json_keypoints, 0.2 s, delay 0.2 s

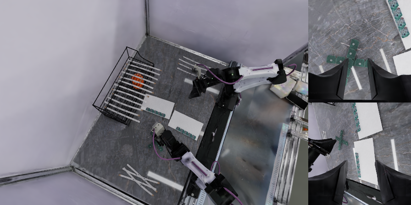R 241 -139 179, 68 43 -60, -16 -71 -69, 55. L 328 163 82, 70 -24 -67, -33 -94 -1, 38. Camera 305 291 1142, 12 -28 -95, -91 -42 1
{"right": {"points": [159.9, -190.1, 251.4, 247.0, -111.9, 205.3, 235.1, -165.4, 153.6]}, "left": {"points": [243.2, 191.8, 162.4, 318.0, 136.1, 81.6, 337.1, 190.5, 82.3]}}

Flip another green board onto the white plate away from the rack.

{"right": {"points": [160.0, -190.1, 251.5, 247.1, -111.7, 205.6, 235.3, -165.6, 153.7]}, "left": {"points": [231.7, 240.2, 152.6, 290.9, 164.7, 73.8, 324.9, 218.5, 73.6]}}
